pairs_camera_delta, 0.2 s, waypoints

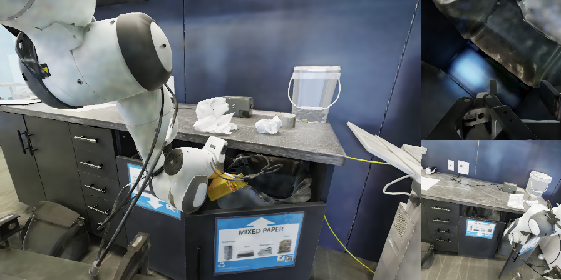R 113 103 800, 61 14 78, -73 48 48, 55. Camera 226, 2 -95 -32

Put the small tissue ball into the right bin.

position x=-13 y=+3 z=-23 rotation rx=-2.0 ry=-0.3 rz=+1.3 grip=-1
